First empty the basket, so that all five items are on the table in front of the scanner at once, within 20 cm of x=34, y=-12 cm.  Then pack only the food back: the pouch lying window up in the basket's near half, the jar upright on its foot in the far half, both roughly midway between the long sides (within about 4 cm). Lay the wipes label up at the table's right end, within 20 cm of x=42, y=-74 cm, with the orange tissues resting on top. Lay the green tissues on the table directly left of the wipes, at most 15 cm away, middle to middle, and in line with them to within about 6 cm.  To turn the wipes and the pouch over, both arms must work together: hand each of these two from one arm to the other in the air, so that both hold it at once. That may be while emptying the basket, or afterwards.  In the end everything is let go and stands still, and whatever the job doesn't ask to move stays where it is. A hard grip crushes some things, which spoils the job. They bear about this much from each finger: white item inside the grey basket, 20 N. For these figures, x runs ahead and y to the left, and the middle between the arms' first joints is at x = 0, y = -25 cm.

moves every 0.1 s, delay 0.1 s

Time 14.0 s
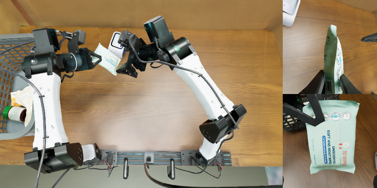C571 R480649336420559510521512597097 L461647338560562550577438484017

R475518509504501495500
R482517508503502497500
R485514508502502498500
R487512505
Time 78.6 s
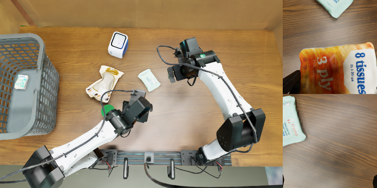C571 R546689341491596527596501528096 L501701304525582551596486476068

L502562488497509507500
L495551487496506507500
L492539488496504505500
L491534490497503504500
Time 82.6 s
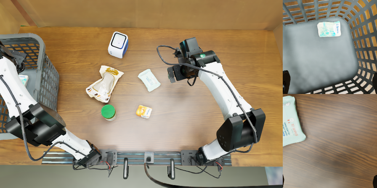C571 R546689341491596527596501528096 L368670332454586519511484598096

L471580511491494501500
L476575508490495502500
L484557504491496503500
L488543500493496503500
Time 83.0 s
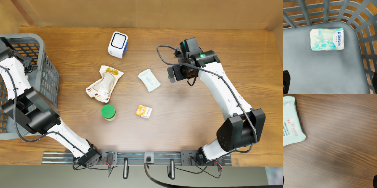C571 R546689341491596527596501528096 L358692339450586513507490599096

L494527497495497501500
L499518496496498500500
L501514495497498499500
L501513496497499499500
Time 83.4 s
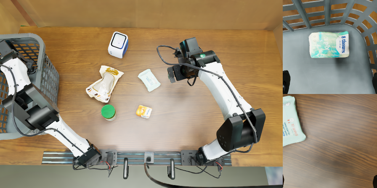C571 R546689341491596527596501528096 L355698340448585509506493600096

L501513496497499499500
L501513496497499499500
L502512497
L502509498
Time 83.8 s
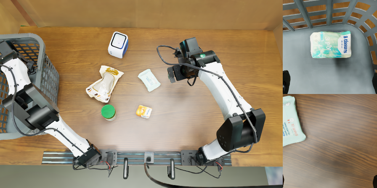C571 R546689341491596527596501528096 L355699339448585507505495600096

L501504499
hold
hold
hold
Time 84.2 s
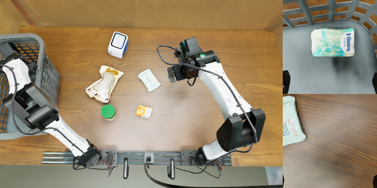C571 R546689341491596527596501528096 L356701339448585506505496600096

L496506501
L492511502
L488522501499501499500
L484527501
L486523501
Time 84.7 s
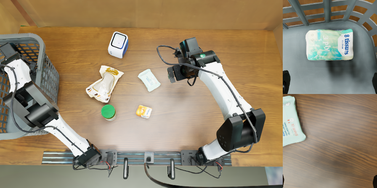C571 R546689341491596527596501528096 L354707341448585507505496600096

L486517498
L485509499
L486507500
L486509501
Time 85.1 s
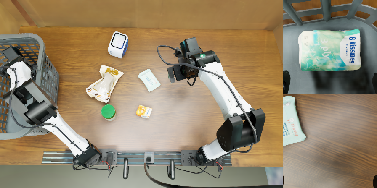C571 R546689341491596527596501528096 L351714340448585505505497600096

L486508502
L485506502
L484503504
L486497504502502501495
